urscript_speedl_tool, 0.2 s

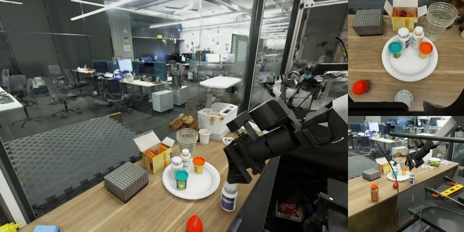R 173 343 396, -55 68 48, 66 0 75, 66. Camera 472, -1 36 93, 100 2 0

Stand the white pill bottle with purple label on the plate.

speedl(in_tool([0.002, 0.002, 0.001, 0.00, 0.00, 0.00]), a=5)
rq_move(27)
